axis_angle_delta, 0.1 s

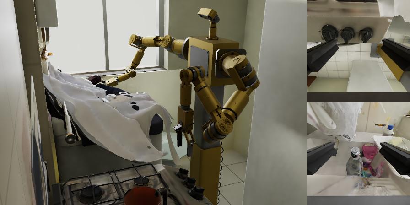R 596 -752 71, 95 0 -31, 2 -100 7, 91. L 349 489 122, -1 1 -100, 2 -100 -1, 91. Camera 936 1678 854, -32 -88 -34, -94 34 0

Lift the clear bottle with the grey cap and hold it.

right position: -0.7 1.0 -4.5; rotation: 0.91 -0.38 -0.14 3.8
left position: 0.0 0.0 0.0; rotation: 0.42 0.68 0.60 0.1
